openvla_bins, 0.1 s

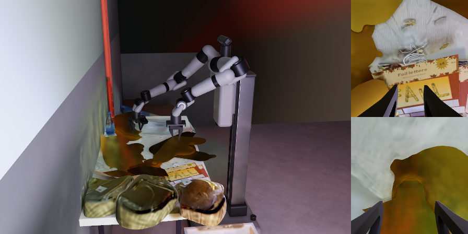R -260 87 2072, -2 94 33, -77 20 -61, 54. L 3 112 1649, 1 94 34, 100 -2 3, 27. Camera 840, 0 -94 -34

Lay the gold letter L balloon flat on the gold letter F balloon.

128 129 127 128 128 128 156 128 128 128 128 128 128 75
